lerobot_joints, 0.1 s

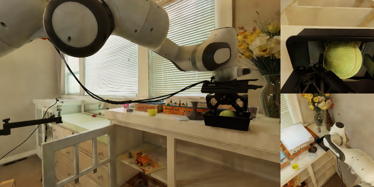R joints -28 56 19 -51 -8 123 -27, 829 -231 38, 32 7 -94, -21 98 0, 72. Camera 197 -453 164, 62 78 -3, 78 -62 -2
{"j1.pos": -27.7, "j2.pos": 55.9, "j3.pos": 19.4, "j4.pos": -50.8, "j5.pos": -7.8, "j6.pos": 123.0, "j7.pos": -26.7, "grip.pos": 82}

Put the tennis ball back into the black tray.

{"j1.pos": -27.9, "j2.pos": 55.3, "j3.pos": 19.3, "j4.pos": -51.4, "j5.pos": -7.7, "j6.pos": 122.8, "j7.pos": -26.5, "grip.pos": 82}
